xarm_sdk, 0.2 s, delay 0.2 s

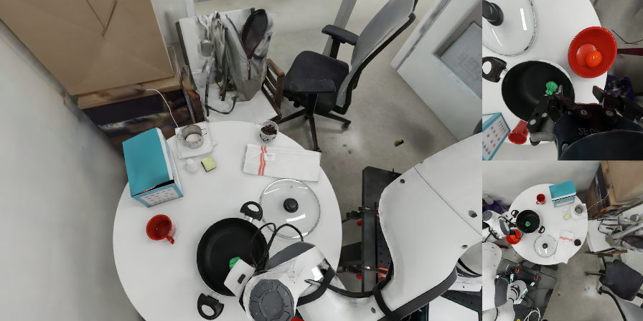R 535 238 156, -2 -1 -100, -43 90 0, 75. Camera 599 211 903, 11 -44 -89, -97 -25 1
arm.set_servo_cartesian([535.3, 237.9, 156.1, 179.7, -1.4, -154.7])
arm.set_gripper_position(723)

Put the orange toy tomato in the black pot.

arm.set_servo_cartesian([450.1, 276.2, 107.5, 180.0, -0.3, -115.4])
arm.set_gripper_position(720)
